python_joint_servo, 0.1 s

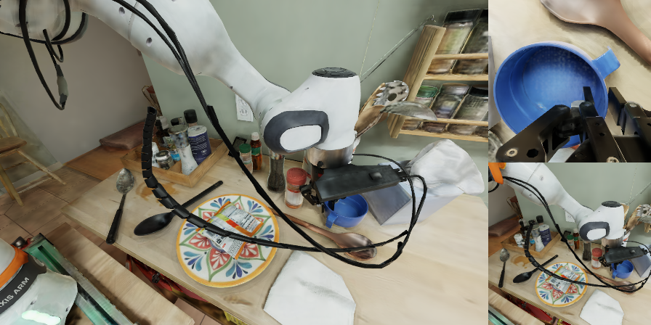R joints -28 39 -18 -100 19 145 -91, 496 -494 37, 8 -12 -99, -55 83 -14, 22. Camera 106 -493 449, 68 43 -59, 48 -87 -8
arm.servo_j([-0.481, 0.673, -0.318, -1.751, 0.329, 2.530, -1.588])
arm.gripper.move(0.022)

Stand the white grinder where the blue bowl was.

arm.servo_j([-0.477, 0.658, -0.321, -1.767, 0.327, 2.527, -1.587])
